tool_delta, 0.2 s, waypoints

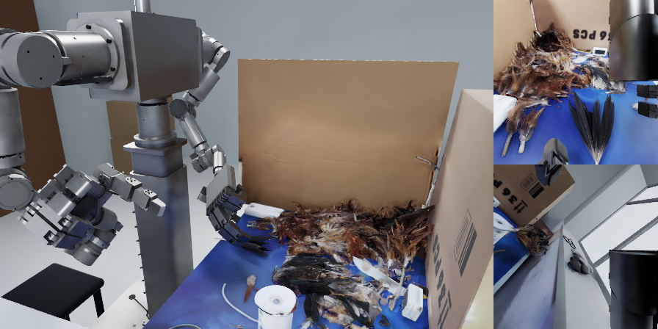R -212 293 520, 88 34 -33, 35 1 94, 162, tips -100 4 163, -213 -171 120, -193 -198 119, -52 -80 42, -35 -101 41. L -19 553 974, 74 66 15, 45 -31 -84, 135, tips -106 20 158, -180 164 134, -158 188 135, -47 84 40, -29 104 40. Camera 650, 0 34 94, 100 0 0

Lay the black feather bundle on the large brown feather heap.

R500500500i500500500m500500500r500500499l500500499 L495505514502500500499t501500500i500500500m501499501l500500499
